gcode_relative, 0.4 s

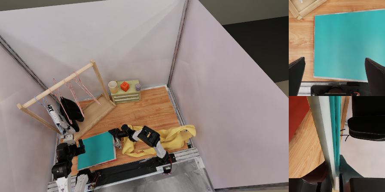R 307 97 93, 14 95 -26, 5 26 96, 7. L 173 303 282, 76 0 -65, 1 -100 0, 87. Camera -198 -96 1334, 54 -12 -83, -22 -98 0

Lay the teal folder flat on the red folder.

T1 G91 G1 X0.4 Y0.0 Z1.0 A0.0 B0.0 C-0.2 S24.7
